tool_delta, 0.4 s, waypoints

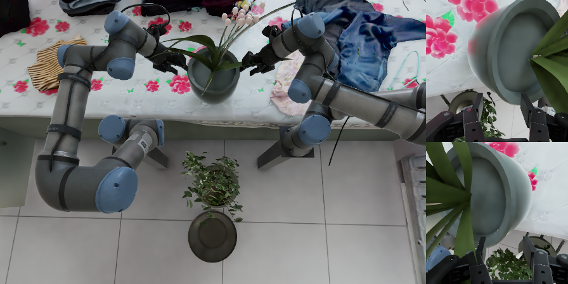R 144 846 509, -54 84 0, 84 54 0, 50. L -126 845 511, 54 84 0, 84 -54 0, 50. Camera 1126, 1 97 24, 100 -1 0

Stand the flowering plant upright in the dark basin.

R546499497500500500501 L546500498500500500499
